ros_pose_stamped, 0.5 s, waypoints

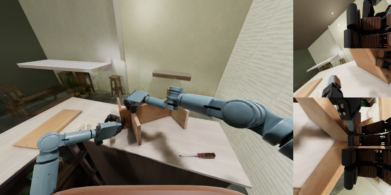R 540 101 175, 1 2 -100, -85 -53 -1, 0, tips -73 -89 89, -67 -95 101, -41 -92 86, -14 -82 62, 5 -92 53. L 491 248 124, 83 55 10, 56 -82 -8, 120, tips -79 56 118, -106 189 104, -82 203 99, -12 82 59, 8 91 53. Base. Camera 50 1 561, 86 0 -50, 0 -100 0
right_pose: {position: {x: 0.5397, y: 0.1007, z: 0.1753}, orientation: {x: -0.874, y: 0.485, z: 0.002, w: 0.008}}
right_gripper: {position: 0.0000}
right_thumb: {thumb_x: -0.0726, thumb_y: -0.0893, thumb_z: 0.0889}
right_index: {index_x: -0.0675, index_y: -0.0954, index_z: 0.1007}
right_middle: {middle_x: -0.0408, middle_y: -0.0918, middle_z: 0.0863}
right_ring: {ring_x: -0.0141, ring_y: -0.0817, ring_z: 0.0621}
right_little: {little_x: 0.0055, little_y: -0.0920, little_z: 0.0534}
left_pose: {position: {x: 0.4914, y: 0.2476, z: 0.1240}, orientation: {x: -0.649, y: -0.168, z: -0.700, w: 0.245}}
left_gripper: {position: 0.1205}
left_thumb: {thumb_x: -0.0793, thumb_y: 0.0556, thumb_z: 0.1183}
left_index: {index_x: -0.1061, index_y: 0.1890, index_z: 0.1042}
left_middle: {middle_x: -0.0824, middle_y: 0.2034, middle_z: 0.0990}
left_ring: {ring_x: -0.0121, ring_y: 0.0818, ring_z: 0.0593}
left_little: {little_x: 0.0083, little_y: 0.0915, little_z: 0.0525}
base: {forward: 0.0000, left: 0.0000, turn_left: 0.000}

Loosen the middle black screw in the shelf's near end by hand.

right_thumb: {thumb_x: -0.0722, thumb_y: -0.0888, thumb_z: 0.0895}
right_index: {index_x: -0.0678, index_y: -0.0962, index_z: 0.1013}
right_middle: {middle_x: -0.0408, middle_y: -0.0916, middle_z: 0.0862}
right_ring: {ring_x: -0.0141, ring_y: -0.0814, ring_z: 0.0616}
right_little: {little_x: 0.0055, little_y: -0.0918, little_z: 0.0527}
left_pose: {position: {x: 0.4925, y: 0.2452, z: 0.1226}, orientation: {x: -0.653, y: -0.165, z: -0.699, w: 0.242}}
left_index: {index_x: -0.1049, index_y: 0.1866, index_z: 0.1055}
left_middle: {middle_x: -0.0813, middle_y: 0.2011, middle_z: 0.1005}
left_ring: {ring_x: -0.0121, ring_y: 0.0821, ring_z: 0.0600}
left_little: {little_x: 0.0083, little_y: 0.0915, little_z: 0.0528}
